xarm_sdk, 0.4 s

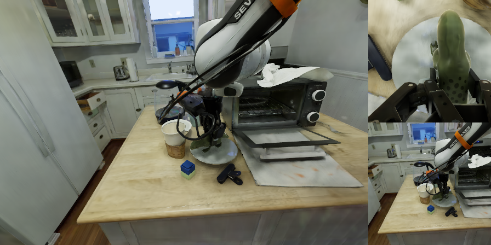R 654 87 59, 0 -1 -100, 95 -31 0, 42. Camera 379 407 350, 71 -53 -46, -63 -77 -7
arm.set_servo_cartesian([654.2, 86.8, 58.9, 179.8, 0.3, 72.1])
arm.set_gripper_position(408)

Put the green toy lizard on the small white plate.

arm.set_servo_cartesian([654.6, 86.0, 45.6, 179.8, 0.2, 72.4])
arm.set_gripper_position(20)
